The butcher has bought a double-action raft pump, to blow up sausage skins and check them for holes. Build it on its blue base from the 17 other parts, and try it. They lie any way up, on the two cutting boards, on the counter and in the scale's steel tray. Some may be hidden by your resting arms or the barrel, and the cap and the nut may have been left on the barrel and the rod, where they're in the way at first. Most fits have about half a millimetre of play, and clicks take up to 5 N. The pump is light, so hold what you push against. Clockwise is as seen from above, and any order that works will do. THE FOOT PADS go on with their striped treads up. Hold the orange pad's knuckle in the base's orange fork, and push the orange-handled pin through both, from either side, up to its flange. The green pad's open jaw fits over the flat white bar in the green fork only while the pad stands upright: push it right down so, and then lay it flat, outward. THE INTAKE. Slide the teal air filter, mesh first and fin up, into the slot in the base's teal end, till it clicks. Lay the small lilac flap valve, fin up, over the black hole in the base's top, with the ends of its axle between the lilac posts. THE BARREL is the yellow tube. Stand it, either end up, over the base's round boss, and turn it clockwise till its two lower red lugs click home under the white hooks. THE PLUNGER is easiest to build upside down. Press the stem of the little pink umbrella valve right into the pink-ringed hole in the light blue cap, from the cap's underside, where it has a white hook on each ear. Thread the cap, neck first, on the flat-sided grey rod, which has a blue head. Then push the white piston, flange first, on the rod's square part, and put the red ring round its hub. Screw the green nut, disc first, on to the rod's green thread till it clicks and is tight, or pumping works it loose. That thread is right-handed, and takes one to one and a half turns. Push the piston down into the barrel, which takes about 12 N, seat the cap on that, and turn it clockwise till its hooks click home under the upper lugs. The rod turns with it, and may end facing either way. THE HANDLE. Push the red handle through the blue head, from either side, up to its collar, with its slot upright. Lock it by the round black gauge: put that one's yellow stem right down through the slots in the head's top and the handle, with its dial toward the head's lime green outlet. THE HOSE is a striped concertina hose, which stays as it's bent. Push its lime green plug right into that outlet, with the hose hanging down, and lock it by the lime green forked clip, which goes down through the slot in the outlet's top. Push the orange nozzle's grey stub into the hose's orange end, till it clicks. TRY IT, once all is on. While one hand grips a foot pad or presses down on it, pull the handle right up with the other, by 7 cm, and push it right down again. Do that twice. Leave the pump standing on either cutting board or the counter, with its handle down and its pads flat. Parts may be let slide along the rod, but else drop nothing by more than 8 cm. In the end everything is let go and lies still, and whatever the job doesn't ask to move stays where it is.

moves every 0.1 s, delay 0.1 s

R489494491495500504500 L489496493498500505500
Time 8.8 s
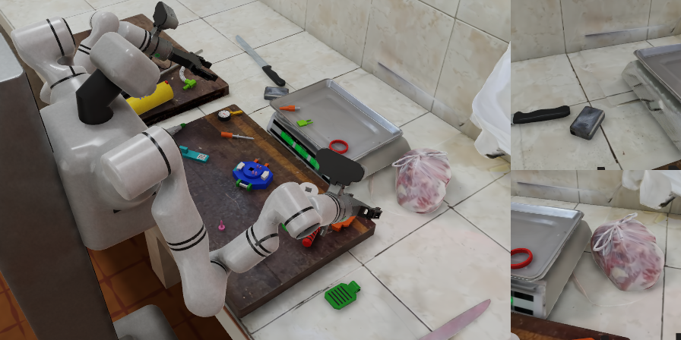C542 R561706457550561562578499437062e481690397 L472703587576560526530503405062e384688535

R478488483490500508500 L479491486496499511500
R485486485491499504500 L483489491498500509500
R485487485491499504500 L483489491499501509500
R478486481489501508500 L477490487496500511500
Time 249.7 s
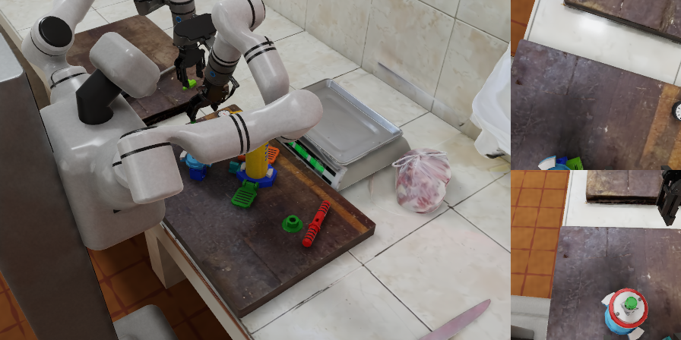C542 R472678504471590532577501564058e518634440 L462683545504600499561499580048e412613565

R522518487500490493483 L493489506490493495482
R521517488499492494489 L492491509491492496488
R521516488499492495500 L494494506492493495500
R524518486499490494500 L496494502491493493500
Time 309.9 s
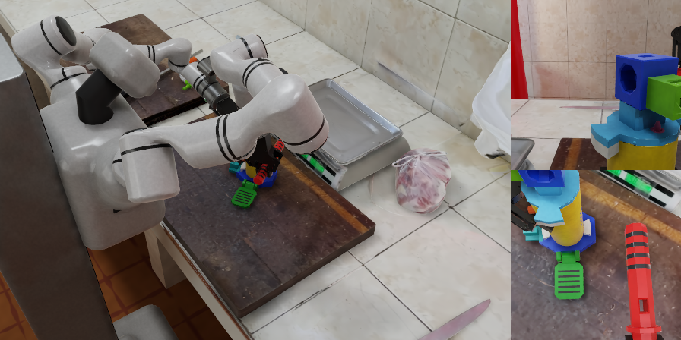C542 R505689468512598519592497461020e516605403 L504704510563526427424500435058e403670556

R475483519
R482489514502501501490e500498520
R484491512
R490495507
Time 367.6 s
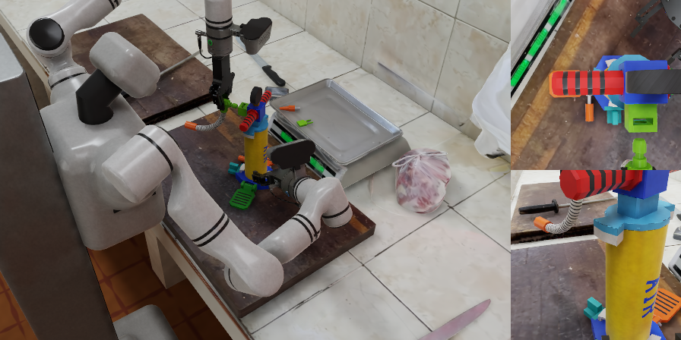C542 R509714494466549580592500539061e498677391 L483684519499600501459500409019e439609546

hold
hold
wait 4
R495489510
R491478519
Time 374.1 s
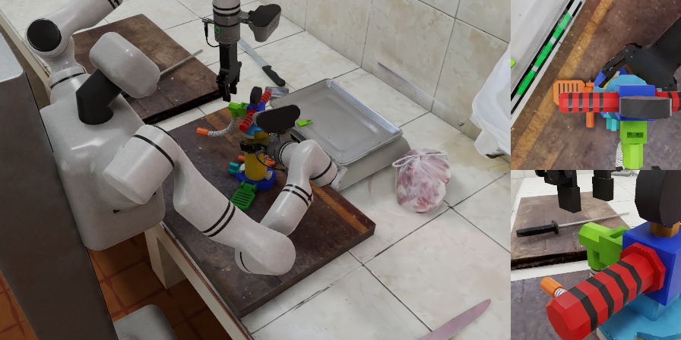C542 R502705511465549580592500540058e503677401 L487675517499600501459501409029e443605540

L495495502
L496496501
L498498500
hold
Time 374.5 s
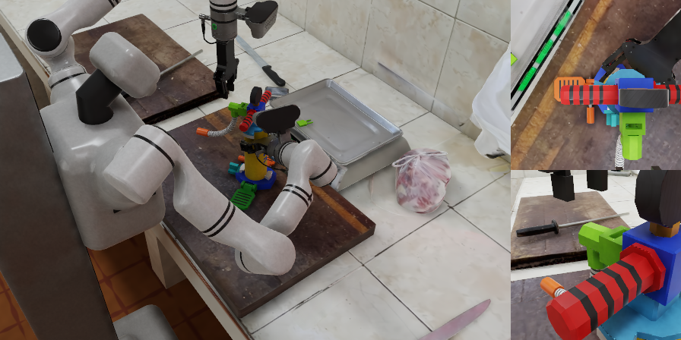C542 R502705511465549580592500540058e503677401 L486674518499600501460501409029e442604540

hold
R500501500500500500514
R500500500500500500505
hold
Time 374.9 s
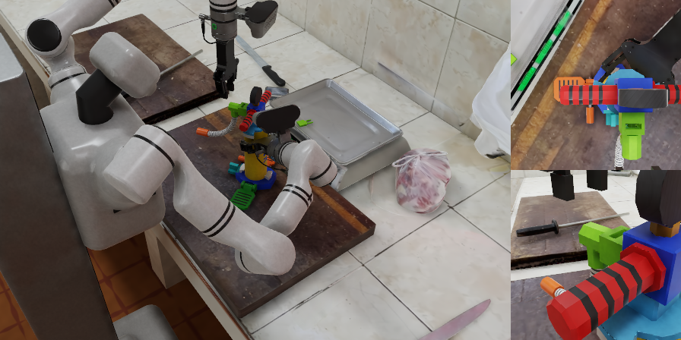C542 R502705511465549580592500540059e503677401 L485674518499600501459501409029e441604540

hold
hold
hold
R507497488499499503500 L501501515503494497507
R514493476498498504500 L502503530505488494507
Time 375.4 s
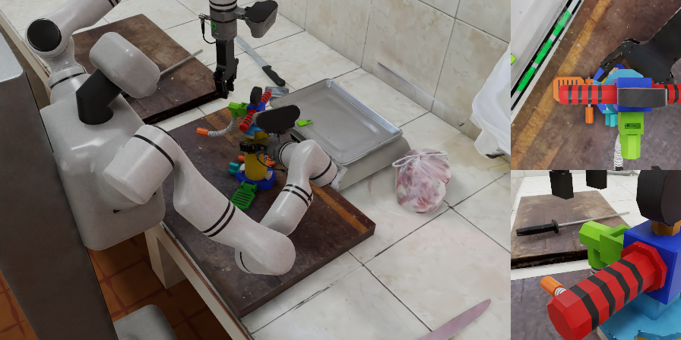C542 R502704511464549580592501540061e503676400 L485674518500600501461501408030e441604541

R514496480498500503500 L502502527504491495500
R514506485496498507500 L502503527504491495500
R517515484494495512500 L504504532505488494500
R517511489495497509500 L502504530504490495500
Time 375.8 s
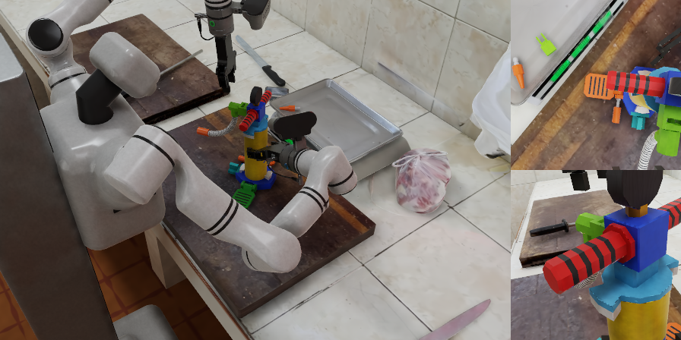C542 R507705503457548576589511543061e507672400 L487675529507599508476509403035e436603547

R512508488494498510500 L507507527503490493500
R511509483492498513500 L512511529503487491500
R509507488494499510500 L508508523502491494500
R498496486495502507500 L512511518501492493500
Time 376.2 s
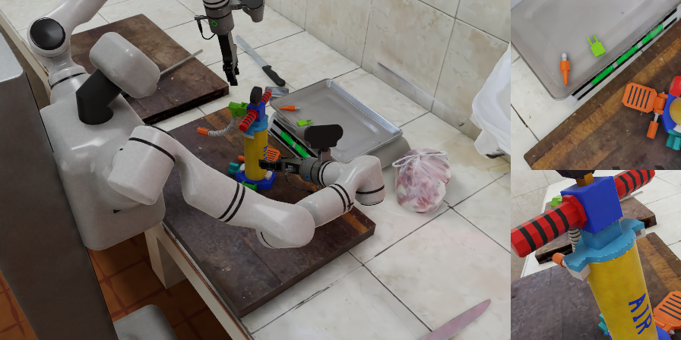C542 R512710497447548571585529544061e512667406 L490678540515598513493515401035e431605552

R490490477493505508500 L520516520501489490500
R492494478495504505500 L514514518501491493500
R488492488501503496500 L516515513499493492500
R481487495505502490500 L524519512498491490500e497520510
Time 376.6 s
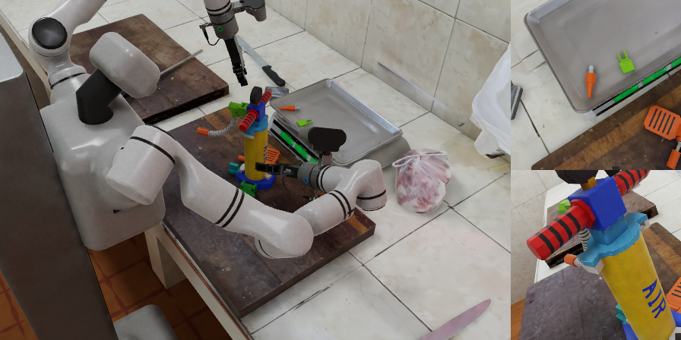C542 R509707491447548570584538538061e510668400 L496683546525596516508515401035e428608555

R481488495506501490500 L520520513499492492500e499520509
R485492497505501490500 L521522507498493492500
R486492500506501489500 L525523506496492491500
R486491501506500489500e482512488 L525524507496493492500
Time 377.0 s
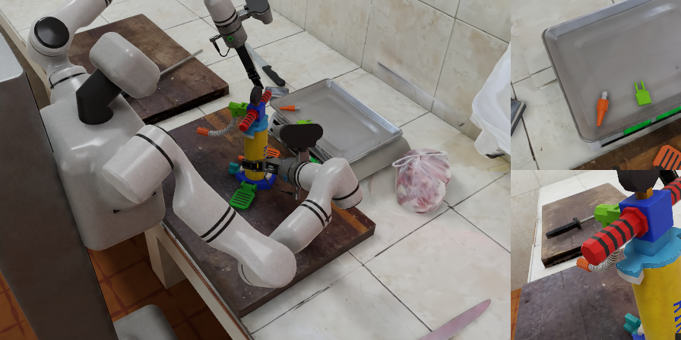C542 R502702490454549574589525538061e504671390 L505689550534592517520511403035e428614558

R487492502506500490500e482512490 L526524501496493494500
R486492503506500490500 L525523495495494496500
R488493502505500491500 L523521492495496497500
R491494501504501493500 L518517495497496498500
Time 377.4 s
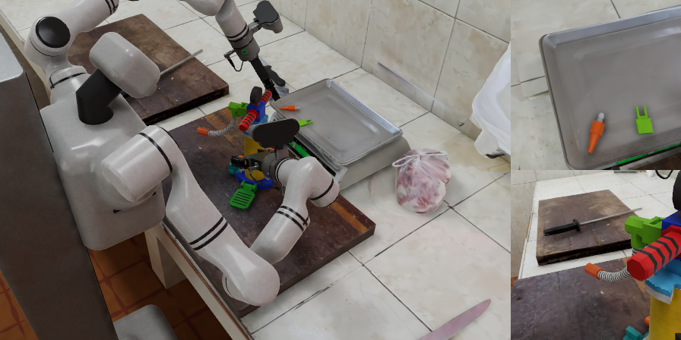C542 R496698491462549578591506540061e497675385 L516698550541590515532501405035e432622558

R496497500502501497500 L513514494497498499500
L511510491498499500500
L509507492498499501500
L508506493
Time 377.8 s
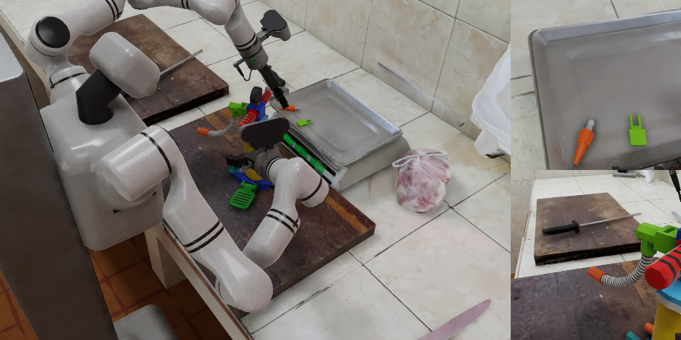C542 R494697491465549580592501540061e495676384 L521703548542590513535497406035e435626555

L506505495499500501500
L505505495499500500500
L505504495498499500500
L506505496
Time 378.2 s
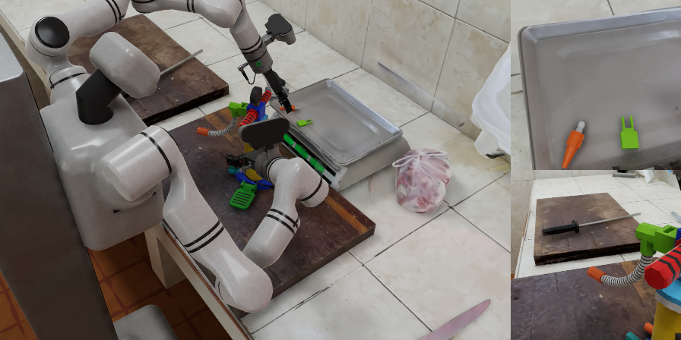C542 R494697491465549580592501540061e495676384 L523705546541590511536495407035e438627553

L505504496
L503502496
L502500499
hold
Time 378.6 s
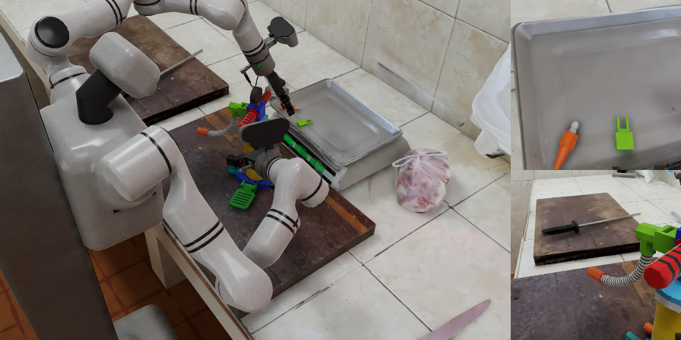C542 R494697491465549580592501540061e495676384 L525706545541591510536494407035e439628552

hold
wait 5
L506507502502499493500
L512513504505499486500
L510518504506500484500
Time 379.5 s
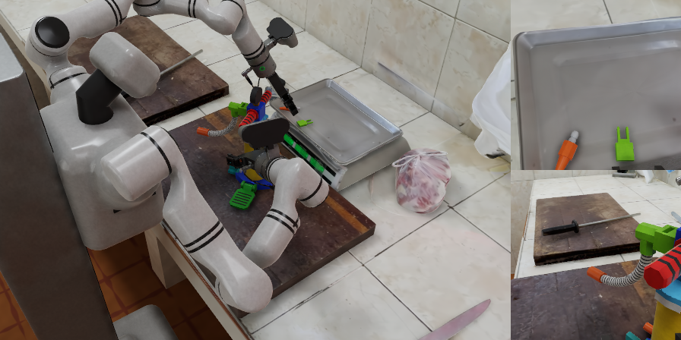C542 R494697491465549580592501540061e495676384 L528707546547587513538494408035e438629553

L510516503506500485500
L505512500503501491500
L505511497501501497500
L507509501500500498500
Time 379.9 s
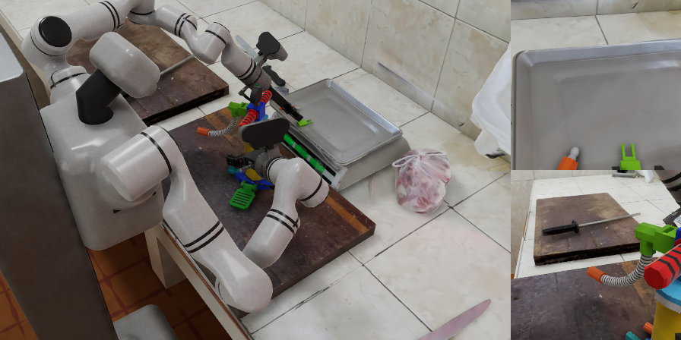C542 R494697491465549580592501540061e495676384 L531712547561577519537494407035e434636557

L506510502
L504509502
L503506501
L503505501
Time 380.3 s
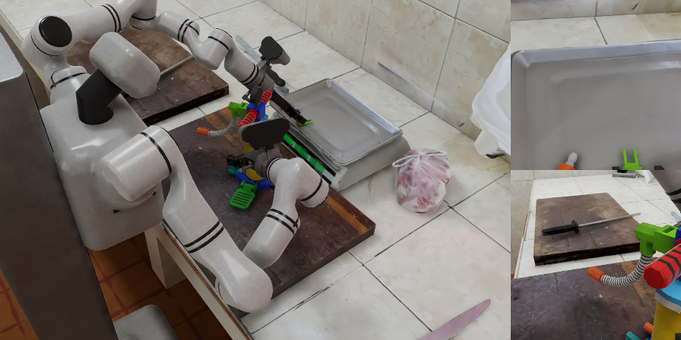C542 R494697491465549580592501540061e495676384 L534715548563576519537493407035e435638556

L503506502
L504506501
L504506500
L502504500500500499473e500507499
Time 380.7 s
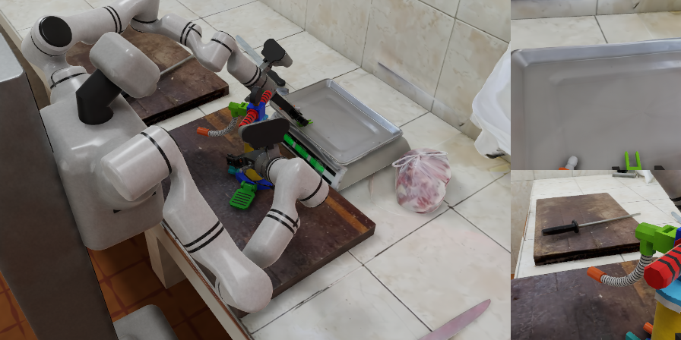C542 R494697491465549580592501540061e495676384 L535717548563576519537493407035e436640555

L500502499500500499473e499506500
L499501499500499500483
hold
hold
